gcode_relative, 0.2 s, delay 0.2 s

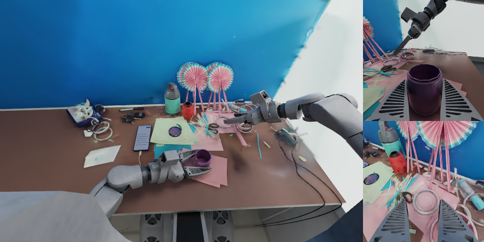R 415 -236 69, 50 51 -70, 63 -77 -11, 81. L 188 -68 48, 36 -89 -29, -93 -37 1, 83. Base. Head 0 47. Camera -113 26 627, 68 0 -74, 0 -100 0

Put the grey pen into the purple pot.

T1 G91 G1 X26.3 Y-47.9 Z-2.8 A-2.4 B1.6 C-6.9 S82.4
T2 G91 G1 X0.0 Y0.0 Z0.0 A0.0 B0.0 C0.0 S42.4
